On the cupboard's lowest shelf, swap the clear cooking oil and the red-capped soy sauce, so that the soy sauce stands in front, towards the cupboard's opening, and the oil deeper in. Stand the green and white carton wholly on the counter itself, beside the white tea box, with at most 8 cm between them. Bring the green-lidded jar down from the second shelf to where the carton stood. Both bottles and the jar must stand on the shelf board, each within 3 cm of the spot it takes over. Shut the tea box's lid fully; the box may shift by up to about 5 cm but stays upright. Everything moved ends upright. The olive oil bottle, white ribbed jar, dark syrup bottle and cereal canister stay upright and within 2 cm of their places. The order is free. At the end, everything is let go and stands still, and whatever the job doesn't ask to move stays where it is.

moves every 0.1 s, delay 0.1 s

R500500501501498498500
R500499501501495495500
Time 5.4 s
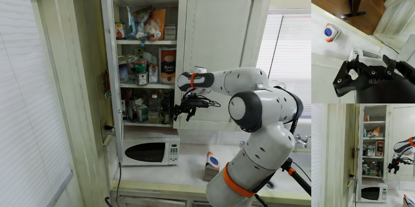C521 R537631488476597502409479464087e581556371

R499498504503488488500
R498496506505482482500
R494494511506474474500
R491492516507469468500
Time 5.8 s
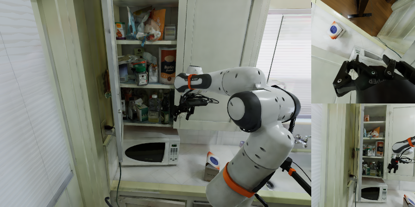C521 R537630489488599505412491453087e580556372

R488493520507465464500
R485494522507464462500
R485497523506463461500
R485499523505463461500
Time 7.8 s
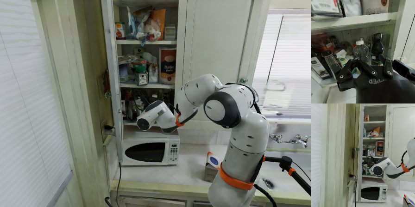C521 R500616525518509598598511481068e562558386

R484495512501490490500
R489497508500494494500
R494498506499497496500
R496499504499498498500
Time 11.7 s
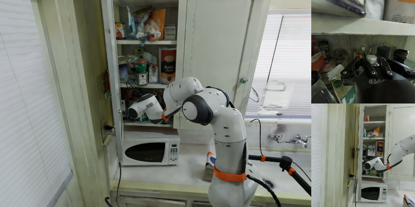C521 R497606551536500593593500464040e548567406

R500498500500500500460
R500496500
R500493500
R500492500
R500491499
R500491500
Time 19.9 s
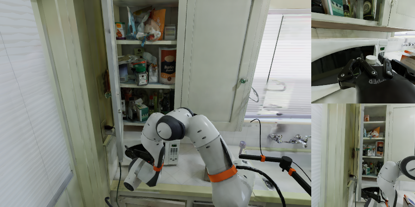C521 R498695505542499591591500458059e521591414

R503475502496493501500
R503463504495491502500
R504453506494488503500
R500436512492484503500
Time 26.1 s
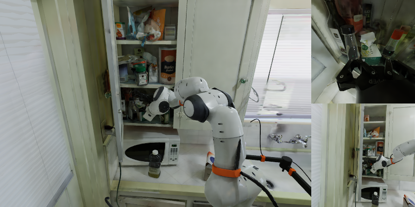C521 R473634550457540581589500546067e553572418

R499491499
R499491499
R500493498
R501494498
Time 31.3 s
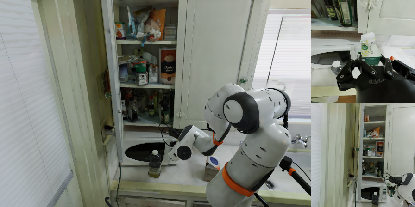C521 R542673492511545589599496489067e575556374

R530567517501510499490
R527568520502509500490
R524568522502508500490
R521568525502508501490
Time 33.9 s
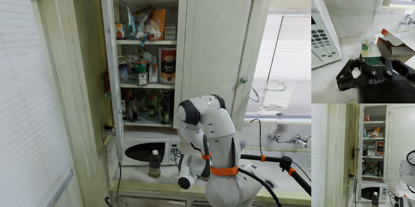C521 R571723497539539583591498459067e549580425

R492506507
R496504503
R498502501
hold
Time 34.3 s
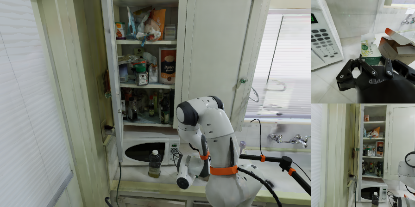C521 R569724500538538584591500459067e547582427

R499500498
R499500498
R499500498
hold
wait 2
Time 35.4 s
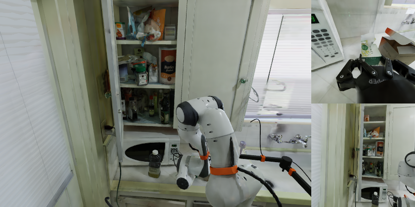C521 R568725499537538584591500459070e547582427

R501498499499500500513
R500491500498500501500
R500485501
R500472504497501502500
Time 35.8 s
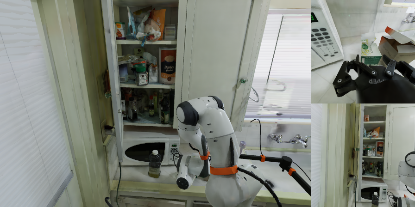C521 R568725499537540584591501459087e549581426

R501461506497501502500
R504448508495501502500
R509440509495502503500
R516440507494502503483
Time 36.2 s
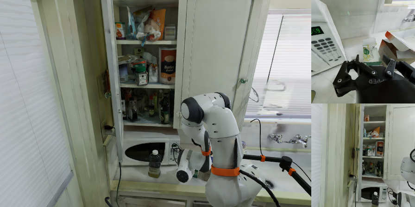C521 R568715502536545582591503458087e554573419

R522443504493502503483
R529455499492502502464
R533467495491501502473
R537476494491501501460
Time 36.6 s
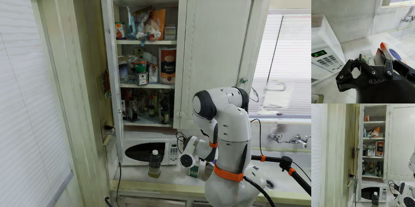C521 R573703503536551578589504455067e563565409

R539481494491501501460
R545484494491501502460
R550486494490500502460
R546491492490500502465
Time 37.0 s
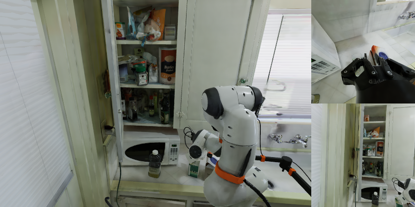C521 R585699501536560572588503453030e570561402

R540496491491500502475
R523497496494499501485
R511497501497499500494
R503496505
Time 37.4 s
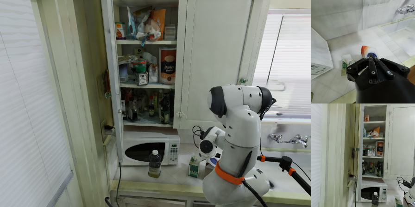C521 R597699497535567566588502452000e575560399

R500495506
R501495507
R501495507
R501496506
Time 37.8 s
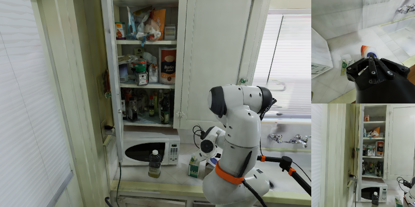C521 R597699497534567566588501453000e575560399

R501497504
R500499502
hold
hold
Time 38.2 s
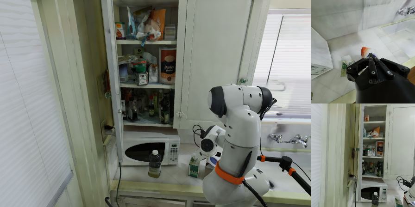C521 R597698498534567566588501453000e575560399

hold
hold
hold
hold
R501508499500500500500
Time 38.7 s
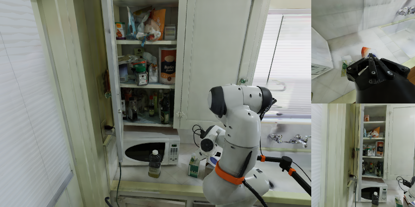C521 R597698498534567566588501453000e575560400

R501516500500499500500
R499526500499498499500
R497534501
R494538505
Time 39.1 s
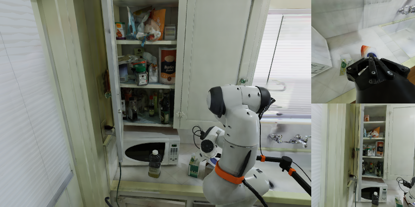C521 R597702497534568565589499454000e574561403

R491539508
R490535510
R491531510
R494523510
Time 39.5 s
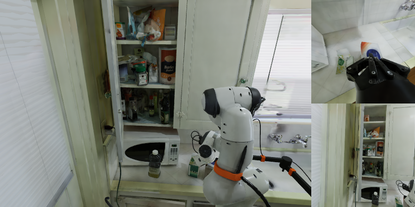C521 R596710497535569564589498454000e571564410

R495516509503499501500
R496510509504499501500
R496506508504500502500
R496504507504500502500
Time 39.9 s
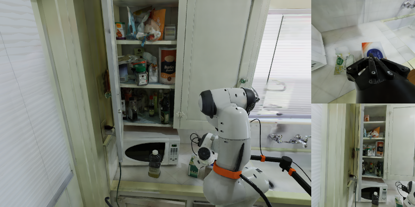C521 R596714498535569564589497454000e570567414

R496503506504499501500
R496503506503499501500
R496504505503499501500
R496504504
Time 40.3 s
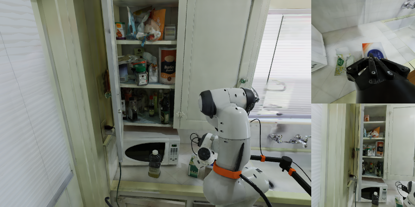C521 R595714498534568565589498455000e570567414

R498504503
R500503501
R501503500
R501503500
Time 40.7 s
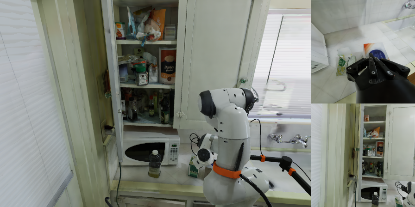C521 R594714499534567566589500455000e569568415

R501503500
R501503499
R501503499
R501503499
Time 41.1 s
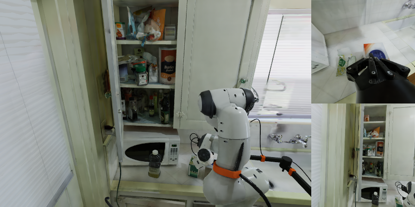C521 R594714500533567567589500455000e570568415

R501503499
R501503499
R501503499
R498499500
R495496501501500499500
R490490502
R487485503502500499500
R478473506504499498500
R472462508506498497500
R457445512509497496514
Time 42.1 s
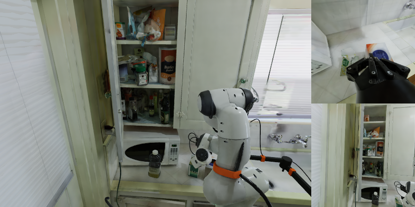C521 R590713501533566568589501455000e569567414

R446433514511497495509
R438428514512497494518
R435428512512496493509
R437431509512497493519
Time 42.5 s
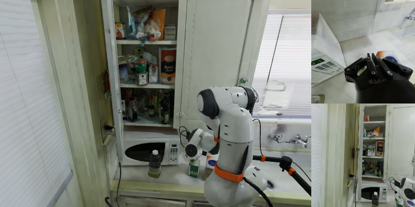C521 R570696511532555577591503459021e566563406

R439435508511497493511
R444440507510498493519
R447444508509498494510
R449447510508498494519
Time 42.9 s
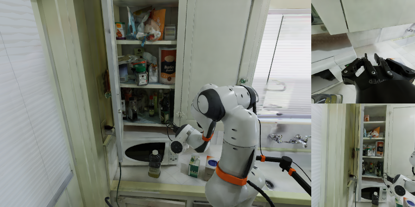C521 R553682515532545583593504462036e563561399

R450449510508499494510
R454452510507499494510
R457456509507499495500
R457457510507499495500
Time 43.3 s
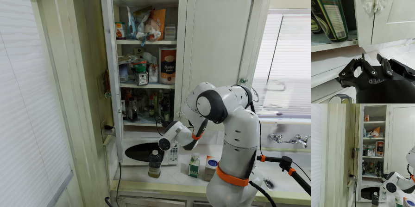C521 R536669519531535588594503465051e561560396

R456457511507499495500
R456459511506500495500
R457462512506500495500
R458463513505500495500
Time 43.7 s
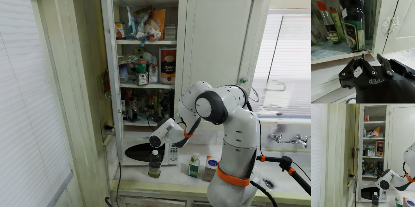C521 R520655523530524592595504469051e557561396

R458464514505500495500
R460465515505500495500
R461466515506500495500
R466469515505501495500
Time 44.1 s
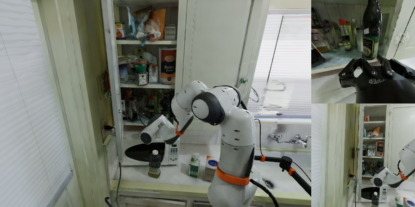C521 R507644528528516595596504471051e554562398

R470471515504501495500
R473472518504501496500
R476472520504501496500
R478470524505500496500
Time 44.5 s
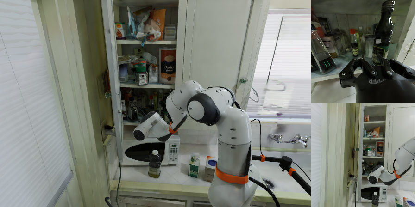C521 R498637533527510596596504472051e550564401

R478469527505499495500
R477465533506499495500
R477461539507499495500
R479459544508498495500
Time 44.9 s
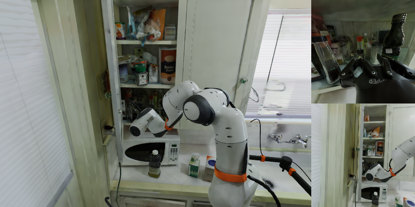C521 R492629540525504597597504474051e547567404

R481458547508498494500
R488469538506498494500
R492479528503498494500
R495489516500498495500
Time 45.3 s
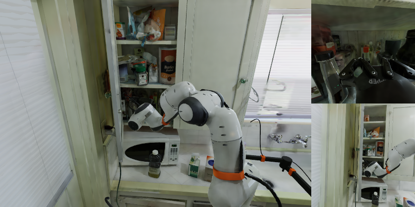C521 R487618552524494597597504476051e544571410

R496494508498498496500
R497494504498498496500
R498494502498499496500
R499494502498499497500
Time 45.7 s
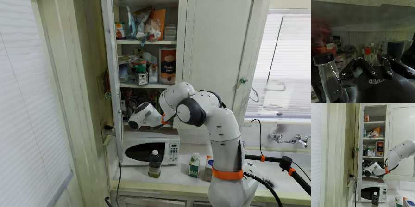C521 R486618554523492597597503477051e543572411

R500495501498499497500
R500496501498499498500
R500497499
R500497497
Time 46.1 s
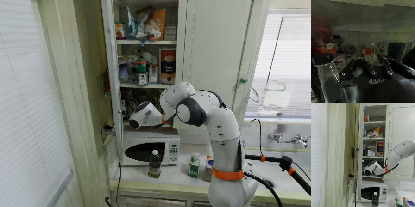C521 R486617556522493597598500478051e543572412

R500498496
R501498496
R502499497
R503500497
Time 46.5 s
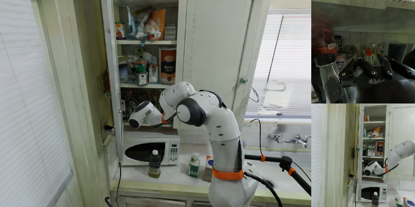C521 R485616555521493597598500479051e543572411

R503501498
R503502498
R502502498
R502502498
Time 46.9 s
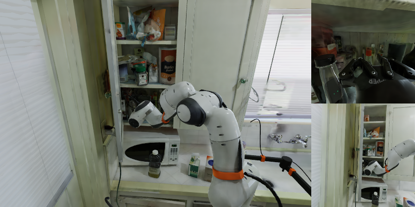C521 R486616555522493597598500478051e543572411

R501501498
hold
hold
hold
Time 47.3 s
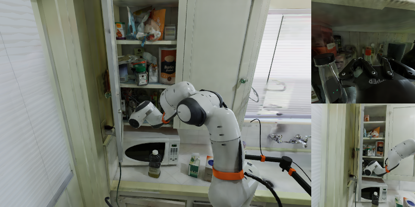C521 R486616555522493597598500478051e544572411

hold
R502500511
R504500521
R507499537
R506499550
R504501554
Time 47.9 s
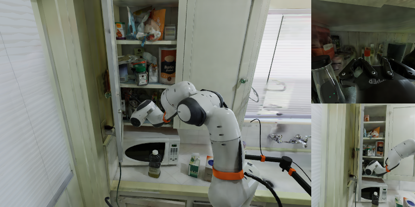C521 R489616558522494597598500478051e544572412

R502503552
R497505538
R494505525
R492504516
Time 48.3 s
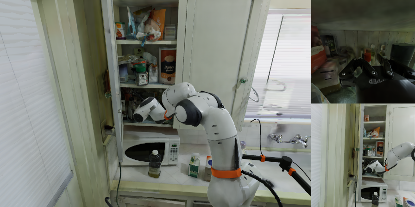C521 R492616568523495597597501477051e543576417

R492502512
R493501511
R494501511
R495502510
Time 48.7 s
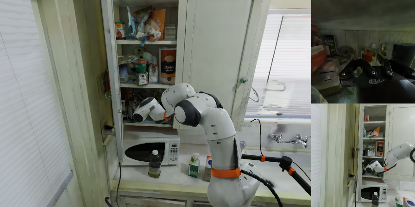C521 R491616570522494597597501478051e543577418

R497503508
R499502505500500499460
R499500502500500500460
R500498500500500500460
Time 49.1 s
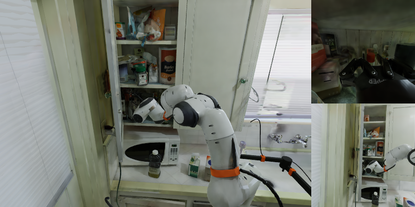C521 R490617572522493597598500478043e542579420

R500498498500500500461
R500499498500500500471
R500499498500500500471
R501497498500500500471
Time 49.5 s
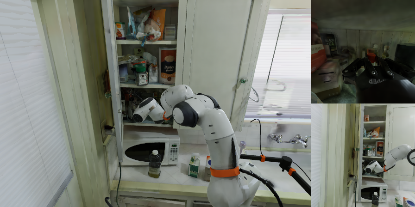C521 R490617572522493597598500478029e542580421

R501496498
R501494498
R501491498
R501490498
R501489498
R502489498
R502489498
R503490498
R503490498
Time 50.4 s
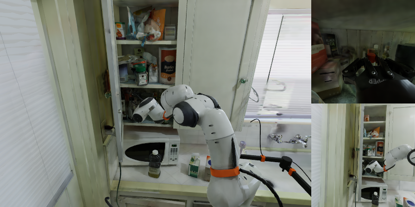C521 R489616573521493597598499479029e542579421

R503491497
R503493497
R502497497
R502500498
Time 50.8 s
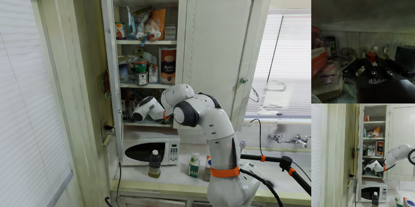C521 R490613572521492597598500479029e542579420

R502503498
R502504498
R501503498
R501502498
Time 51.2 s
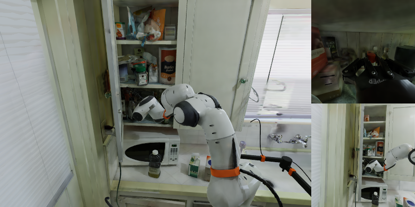C521 R490614572522493597598500478029e542579420

hold
hold
hold
hold
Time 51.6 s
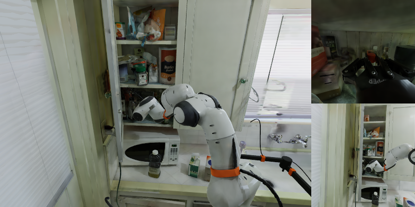C521 R490614572522493597598499478029e542579420

hold
hold
R500498491
R501496483
R504494466
